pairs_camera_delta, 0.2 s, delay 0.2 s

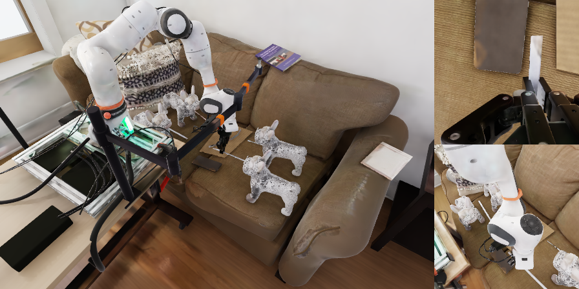R 27 34 1412, -10 82 57, 43 -48 76, 11. Camera 1138, 0 -70 -71

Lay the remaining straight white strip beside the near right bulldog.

position x=+63 y=+33 z=-9 rotation rx=-0.8 ry=+0.4 rz=-0.1 grip=-10
